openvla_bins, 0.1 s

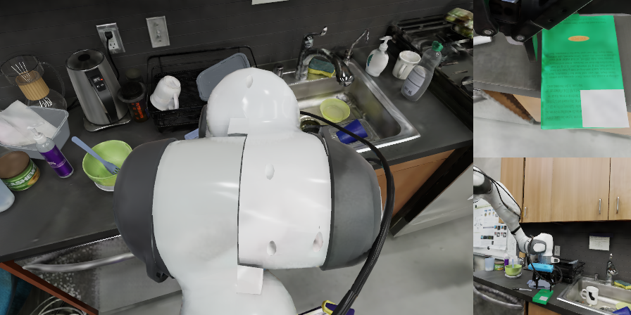R 66 56 908, 0 62 78, 90 -34 27, 89. Camera 927, 1 -61 -79

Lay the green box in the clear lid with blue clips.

128 130 131 128 128 128 255
